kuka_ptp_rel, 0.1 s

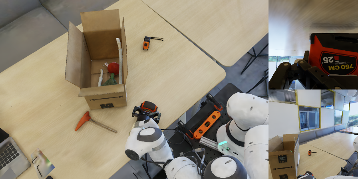R joints 117 68 -54 -133 2 141 121, 392 189 49, 48 -74 -47, 84 54 -1, 76. Camera 58 554 1228, 35 -28 -89, -64 -77 -1

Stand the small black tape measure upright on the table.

PTP_REL {A1 0.04, A2 0.09, A3 -0.03, A4 0.01, A5 0.18, A6 0.00, A7 -0.14}
GRIP(36.8)
